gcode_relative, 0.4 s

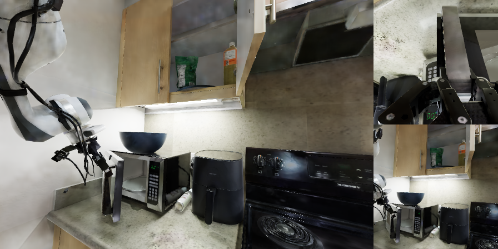R 494 268 226, 45 -28 -85, 51 86 -1, 30. Camera 74 -257 399, 92 37 8, 37 -93 3

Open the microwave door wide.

G91 G1 X-8.7 Y6.0 Z0.1 A0.0 B-0.2 C-1.5 S0.0
